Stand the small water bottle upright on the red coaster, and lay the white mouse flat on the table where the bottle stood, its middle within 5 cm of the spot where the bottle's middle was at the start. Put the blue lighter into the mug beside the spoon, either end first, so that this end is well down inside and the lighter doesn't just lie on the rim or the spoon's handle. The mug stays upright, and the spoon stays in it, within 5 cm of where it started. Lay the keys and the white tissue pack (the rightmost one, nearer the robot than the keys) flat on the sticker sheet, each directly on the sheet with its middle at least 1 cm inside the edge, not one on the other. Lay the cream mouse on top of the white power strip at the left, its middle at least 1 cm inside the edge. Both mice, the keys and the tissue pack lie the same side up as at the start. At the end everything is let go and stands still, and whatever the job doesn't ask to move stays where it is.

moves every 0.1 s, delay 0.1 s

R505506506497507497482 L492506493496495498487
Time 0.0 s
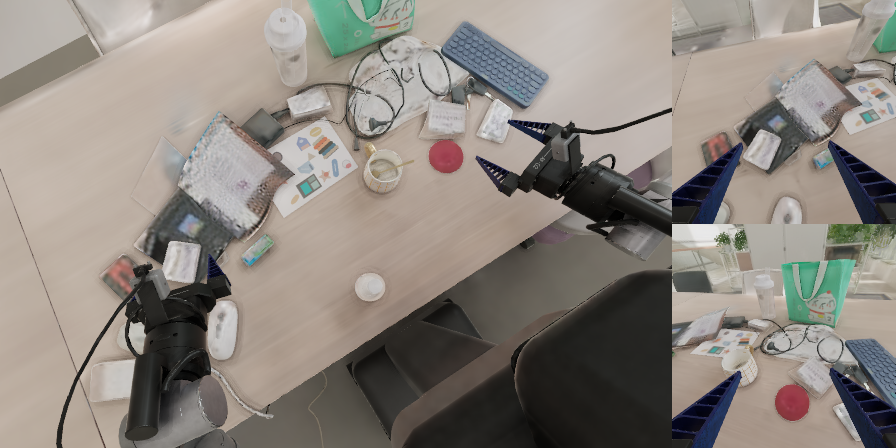C580 R582680322429529564568504573104e672630231 L433678261475557578596504528104e482666161

R509513511495514494482 L484512485491489496488
R508511514495517495490 L481514483489487496493
R507510514495517496500 L482514484490488495500
R507510513494516496500 L482515483490488494500
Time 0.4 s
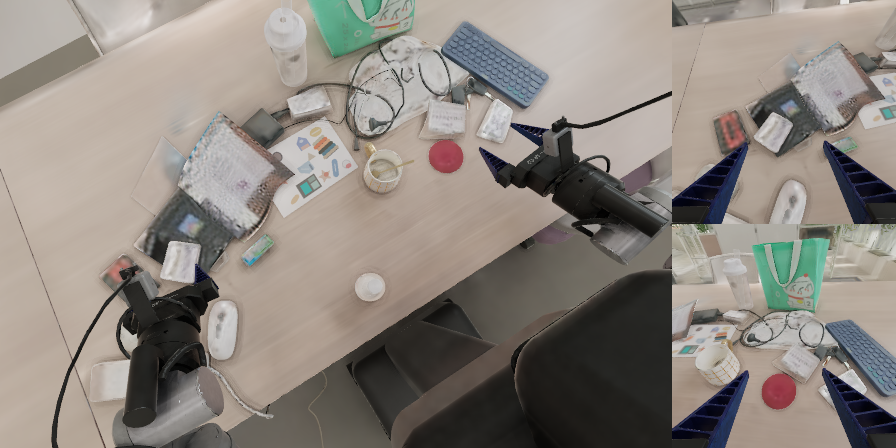C580 R586686326446539574582503558087e666642225 L427683255467568566591503542092e479665163

R507511513493516496500 L481515483490487494500
R507511513493517497500 L481514483491487494500
R506512513493517498500 L481514483491487493500
R506512513492516498500 L481515482491487492500
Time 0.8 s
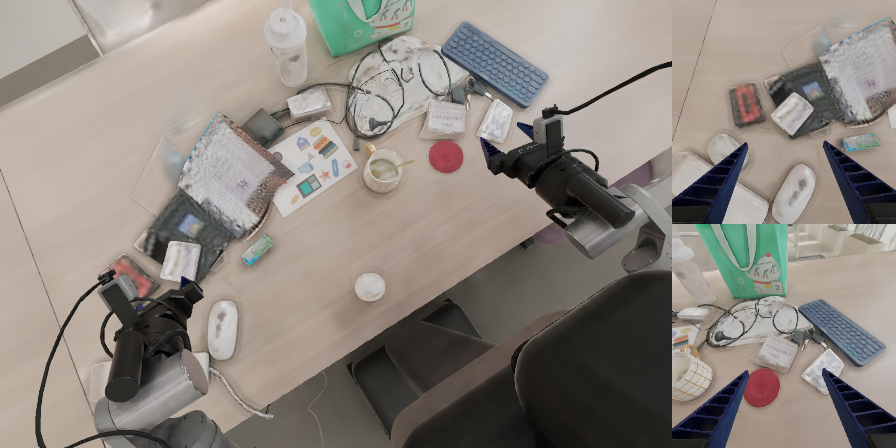C580 R591692331469550580594502535087e653657225 L419689248463579548581503558091e474662168

R507513513492516498500 L481515483492487492500
R507513514492516498500 L481515482492487492500e480484506
R507514513492516499500 L481515483492487491500e479481505
R507513513492517499500 L481515481492488491500
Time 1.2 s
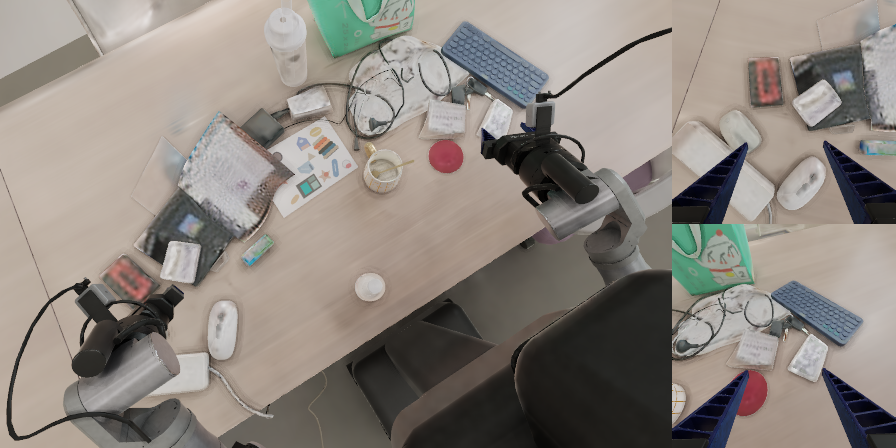C580 R596697337490561579599502511087e640667233 L411695240465588531569501572091e468658172

R508515512491517500500 L482516482493487490500
R507515513491516501500e481504535 L481516482493487490500
R510514514492517500500e485500536 L481516482494487490500e482479512
R510515516492516500500 L482518482494487490500e482478512
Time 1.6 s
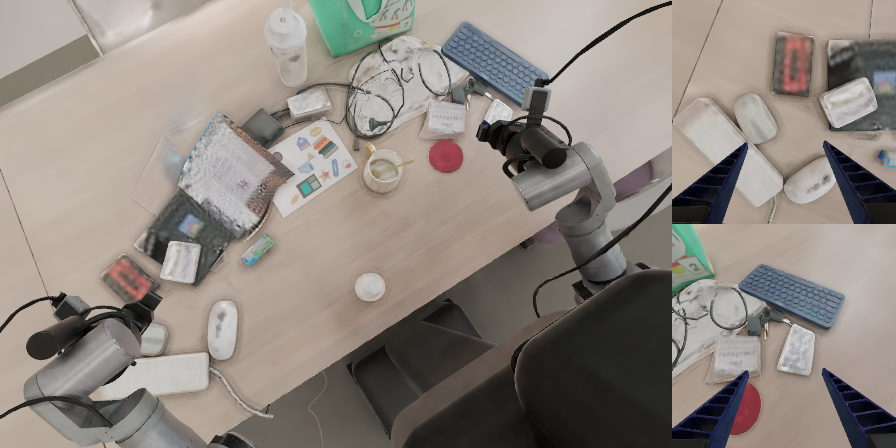C580 R600704342509571570599502485087e629671245 L403702233474595516555501584091e461652178

R509518515492516501500 L482520481494487490500
R510521514493515502500 L487521486496489491500
R508521513494511502500 L490518489498492493500
R507518511495509501500e496495519 L493516492498494494500
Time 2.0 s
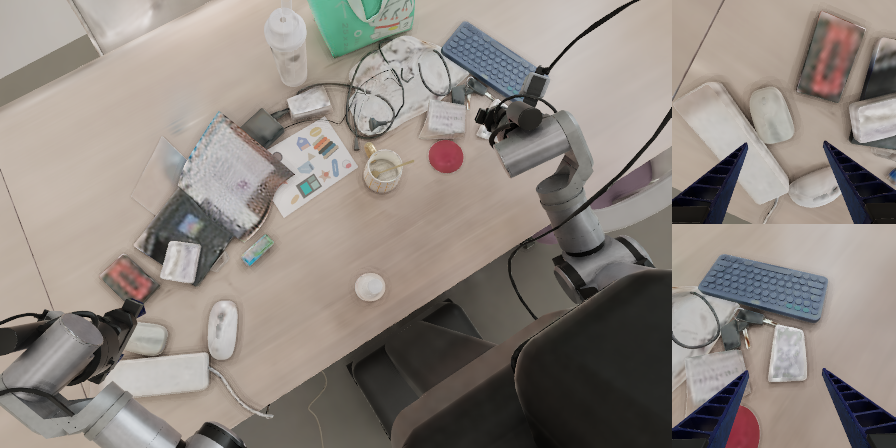C580 R604711347522578559593501464087e622671256 L397710227485599506541501591091e456644184

R503509506497505501500e502495513 L495509495499497497500
R503507505 L498508498499498499500
R502509505499501500500 L498509498
R503509504 L499509499500499498500
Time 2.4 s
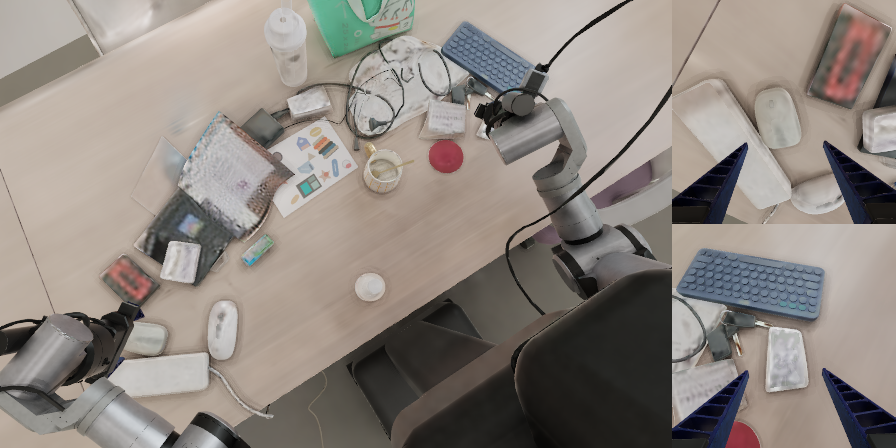C580 R606716350525580554591500458087e621670260 L395714225488599504536501593091e455642188

R502507505500502500500 L500508499
R503506504 L500506499
R502505503e504497505 L499506499500499499500
R502505503e505497505 L500506500
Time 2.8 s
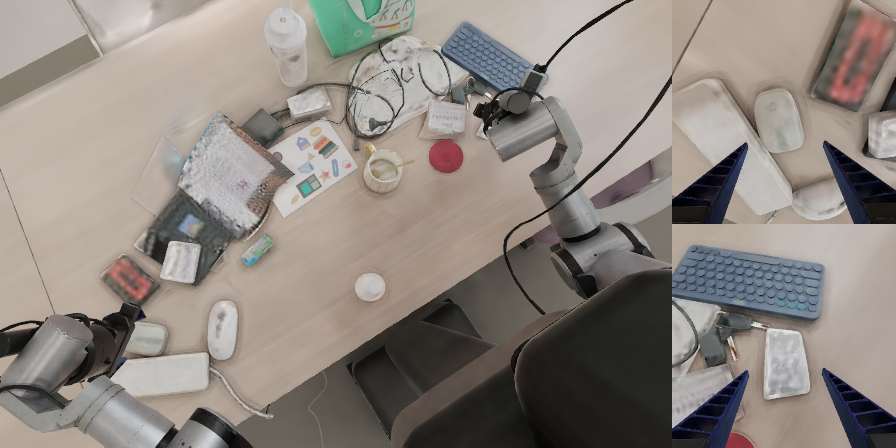C580 R607719351526581553590500457087e621670261 L394717224490599504536500593091e454641189

R502505503499501500500 L500505500
R501505502 L500505500
R501502502 L500503500
hold
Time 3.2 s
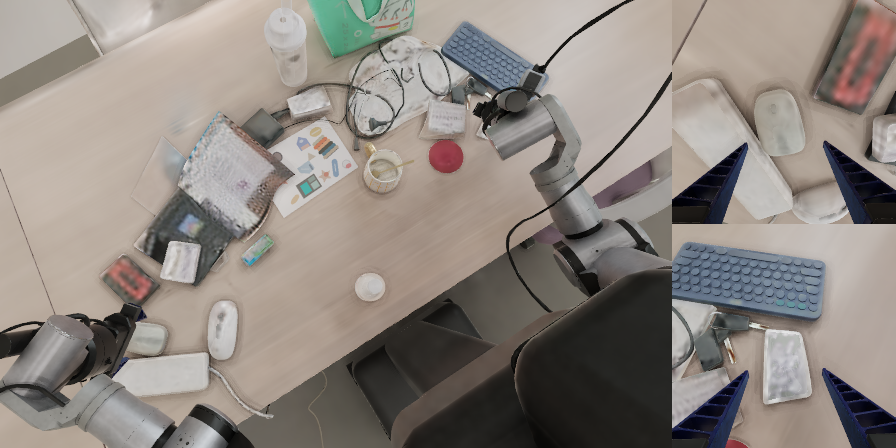C580 R607721352526581552590500456087e621669263 L394719224490599504535500594091e454640191

hold
hold
L498503499499492500492
L496506497499485500492
R502506503 L498509498500489499489
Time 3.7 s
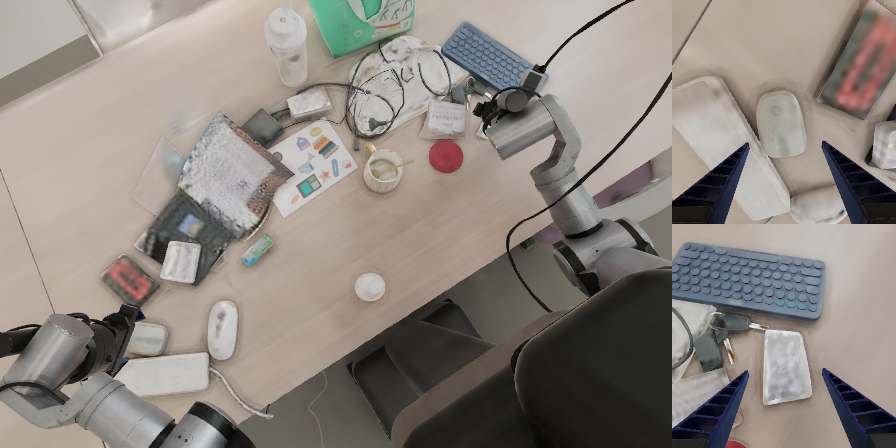C580 R607721352526581552590500456087e621669263 L393719223490599502527501596086e454639192

R503512505500499500500 L500512499500495499492
R503514504 L501513501
R502514502 L501513501
R501512500 L501513502
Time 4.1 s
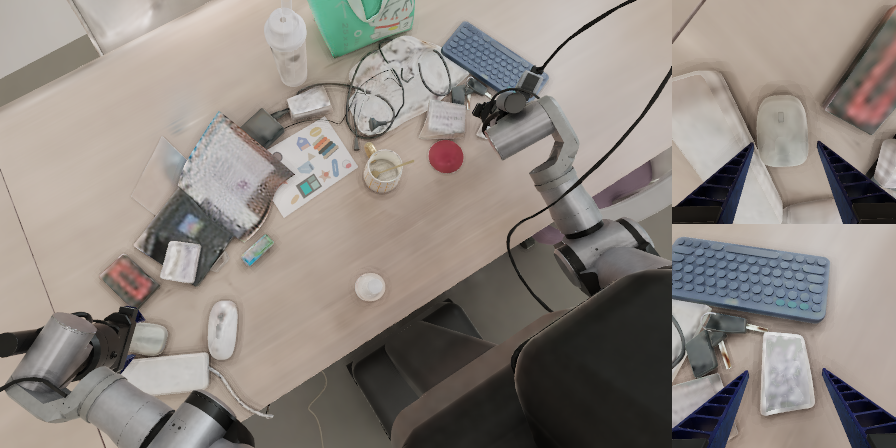C580 R608725354525581553590501456087e622669263 L393724223490599502520500598077e454637197

R500511499 L502513503e500490514
R499510499 L503512504e501494511
R499508498 L502511503
R498505498500499500492 L501506502500500499492
